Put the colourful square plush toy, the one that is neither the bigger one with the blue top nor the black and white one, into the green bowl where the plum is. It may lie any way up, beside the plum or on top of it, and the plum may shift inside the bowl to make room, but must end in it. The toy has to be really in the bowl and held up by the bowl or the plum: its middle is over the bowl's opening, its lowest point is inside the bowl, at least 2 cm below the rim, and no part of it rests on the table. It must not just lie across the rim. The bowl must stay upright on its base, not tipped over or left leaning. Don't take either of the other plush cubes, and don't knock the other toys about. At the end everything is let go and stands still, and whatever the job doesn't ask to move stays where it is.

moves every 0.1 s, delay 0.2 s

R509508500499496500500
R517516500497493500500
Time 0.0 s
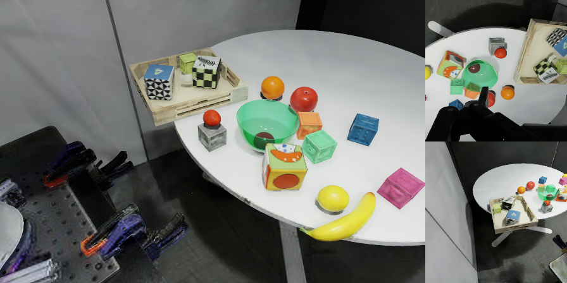C545 R473520348516593534445480581088e362460260

R533531499495486500500
R547543499493481499500
R559555500490477499500
R567561501488474500500
R571564501487473500500
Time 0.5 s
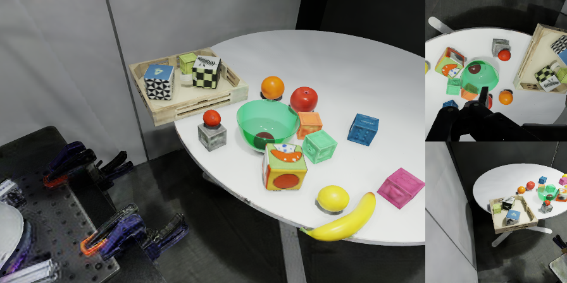C545 R478527348513594533437483575088e368455262

R574566501487472499500
R575568500486472499500
R575569499486472498500
R573570500487472498500
R572572501487472498500
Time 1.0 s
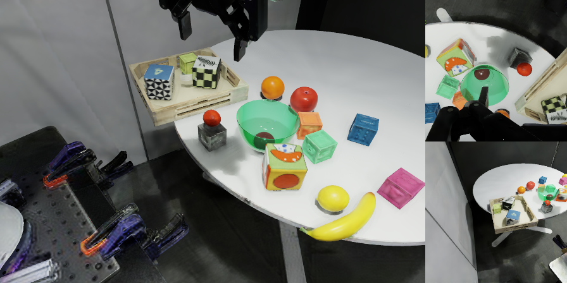C545 R500552347504597523414492549088e402440281

R567571501487473498500
R563570501488474498500
R556565501489476498500
R550559502491478498500
R542551502493483498500
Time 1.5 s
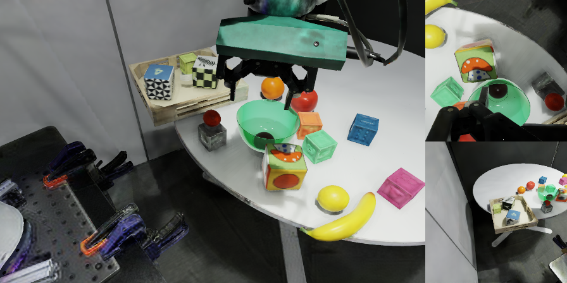C545 R520577347499600509402497519088e429442311

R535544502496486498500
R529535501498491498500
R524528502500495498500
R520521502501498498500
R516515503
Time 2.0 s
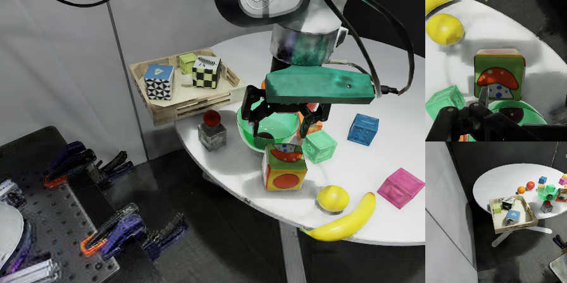C545 R530595346498600499400498501088e443453328

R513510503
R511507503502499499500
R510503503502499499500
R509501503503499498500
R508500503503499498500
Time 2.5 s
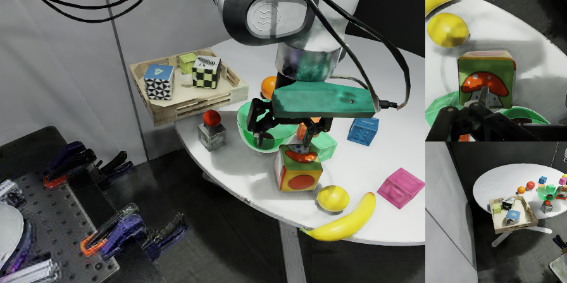C545 R533601346498600498400498500088e448457331

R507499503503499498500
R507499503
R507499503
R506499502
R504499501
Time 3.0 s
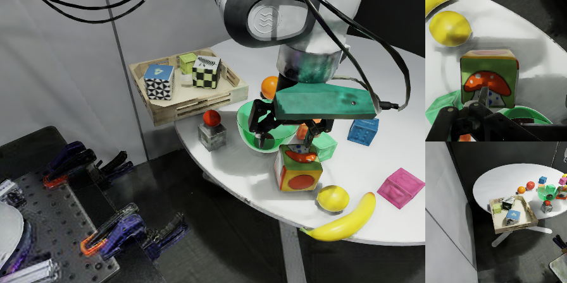C545 R534601347499600499400499499088e448458331

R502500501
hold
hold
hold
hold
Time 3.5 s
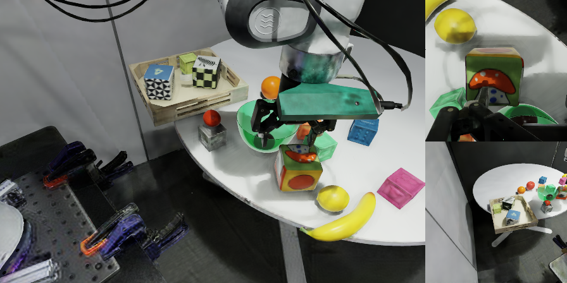C545 R535601347500600501400500499088e449458331

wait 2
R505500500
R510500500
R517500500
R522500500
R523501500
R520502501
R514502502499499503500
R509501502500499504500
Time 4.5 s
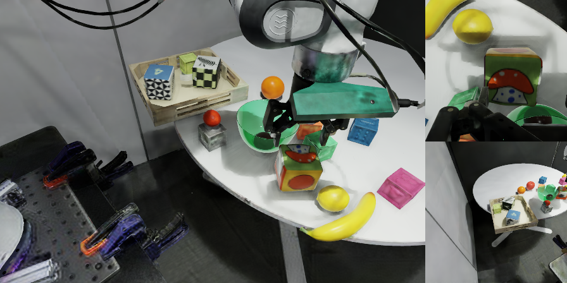C545 R542601347503600501400503499088e451460331

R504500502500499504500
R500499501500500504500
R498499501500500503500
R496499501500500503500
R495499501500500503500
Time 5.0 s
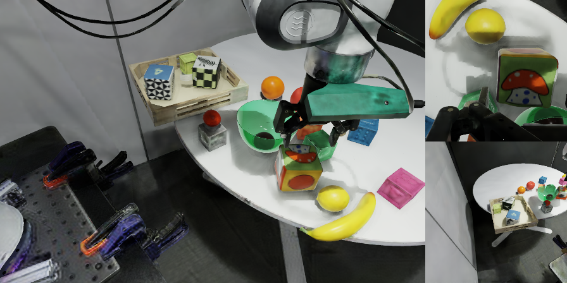C545 R546601348502600501400502498088e454463332

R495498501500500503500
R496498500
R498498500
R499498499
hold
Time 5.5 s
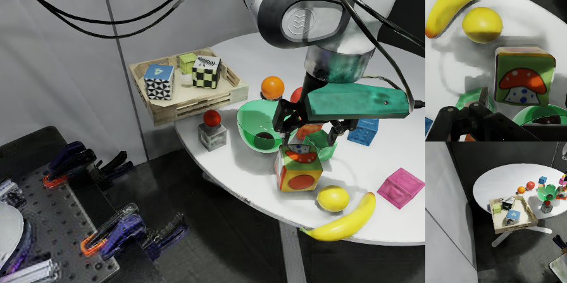C545 R545601348500600501400500498088e454463332

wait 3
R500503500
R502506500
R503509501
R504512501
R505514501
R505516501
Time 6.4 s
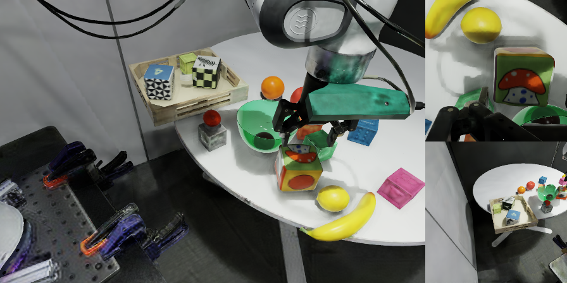C545 R545602348499600501400499498088e454464332

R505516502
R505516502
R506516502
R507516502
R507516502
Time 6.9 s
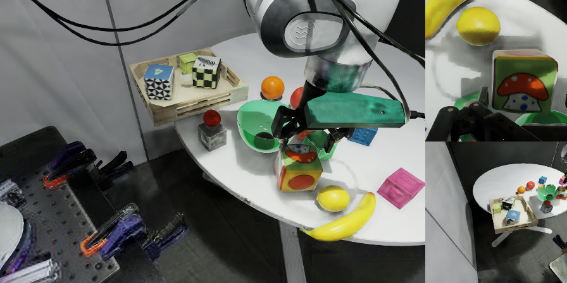C545 R545605348498600500400498498088e456466333

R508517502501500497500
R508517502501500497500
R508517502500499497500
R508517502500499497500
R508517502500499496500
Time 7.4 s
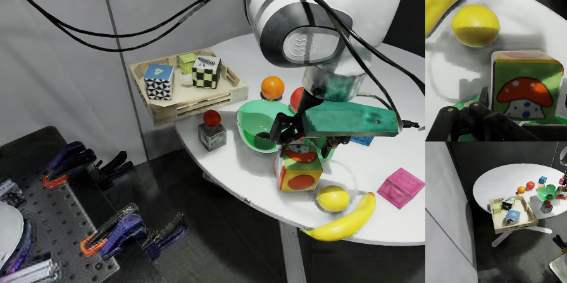C545 R545610348497600500400497499088e458468334

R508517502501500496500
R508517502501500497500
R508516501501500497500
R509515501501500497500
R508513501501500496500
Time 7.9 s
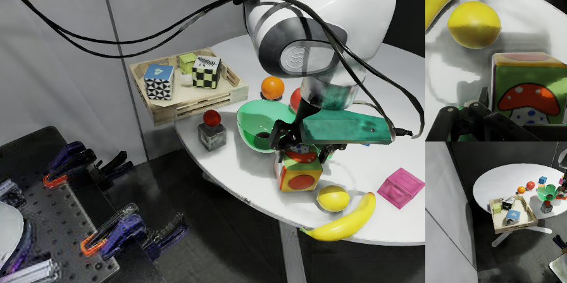C545 R545615348497600500400497498088e460471334

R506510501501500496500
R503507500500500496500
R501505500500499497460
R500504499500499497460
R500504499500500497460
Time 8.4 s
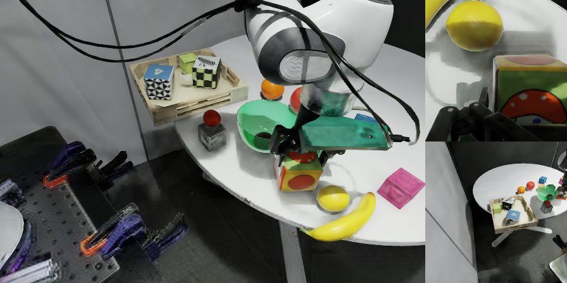C545 R545617348497600500400497499088e462473335

R500504499500500497460
R500504499500500497460
R500504499500500497460
R500504499500500497460
R500504499500500497490
